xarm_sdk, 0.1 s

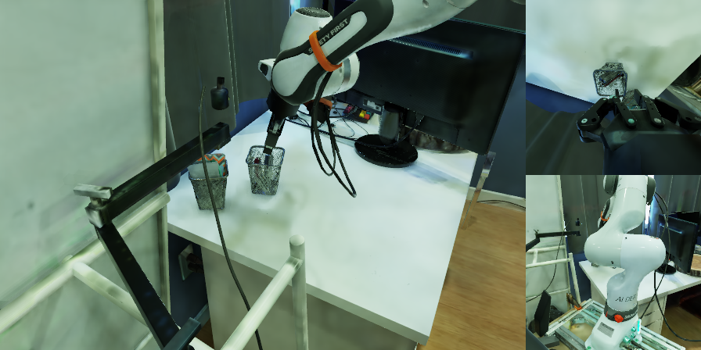R 567 475 170, 14 26 -96, -99 13 -11, 40. Camera -289 440 671, 82 5 -57, 6 -100 -1
arm.set_servo_cartesian([566.8, 474.9, 169.9, -173.2, 15.7, -95.6])
arm.set_gripper_position(382)

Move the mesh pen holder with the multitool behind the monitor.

arm.set_servo_cartesian([572.6, 476.1, 170.9, -171.9, 15.5, -94.5])
arm.set_gripper_position(388)
